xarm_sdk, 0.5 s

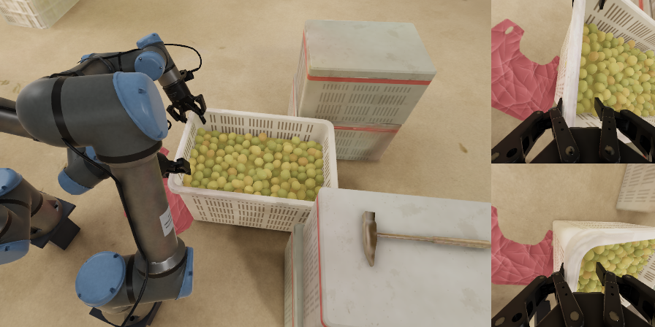R 547 -28 282, -1 -48 -88, 52 -76 40, 57. L 348 -128 288, 48 -12 -87, 52 -76 39, 57. Camera 42 -585 1073, 48 32 -82, 56 -83 0
right.set_servo_cartesian([547.0, -28.0, 281.9, 155.5, 14.9, 27.7])
right.set_gripper_position(549)
left.set_servo_cartesian([348.1, -127.9, 288.4, 155.9, -17.6, 42.1])
left.set_gripper_position(557)

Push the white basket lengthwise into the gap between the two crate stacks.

right.set_servo_cartesian([545.5, -25.3, 277.3, 155.5, 14.8, 27.7])
right.set_gripper_position(547)
left.set_servo_cartesian([345.7, -123.2, 287.8, 155.9, -17.6, 42.1])
left.set_gripper_position(545)
